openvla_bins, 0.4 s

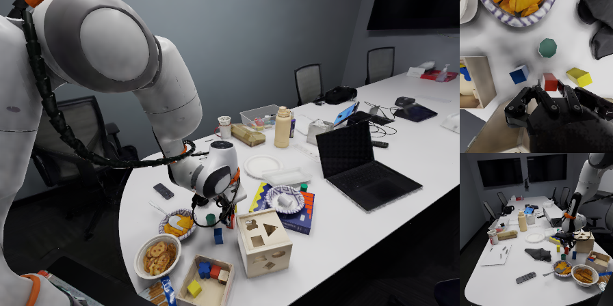R 1 260 766, 7 84 54, 31 -54 79, 45. Camera 683, -7 -83 -55

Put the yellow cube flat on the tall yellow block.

118 109 107 127 128 128 136
